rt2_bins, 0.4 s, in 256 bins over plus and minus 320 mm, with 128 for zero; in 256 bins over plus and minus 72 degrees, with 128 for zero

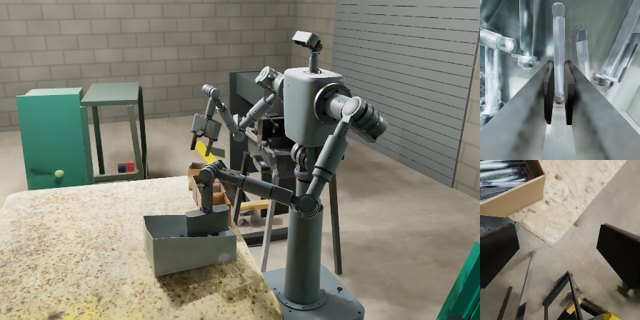R 396 -428 146, 28 -1 -96, 58 -80 18, 88. L 573 328 15, 1 0 -100, -99 -10 -1, 8. Camera 938 1679 887, -32 -88 -34, -94 34 0

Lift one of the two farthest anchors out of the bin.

0 140 139 139 141 134 124 112 128 125 145 128 128 128 255
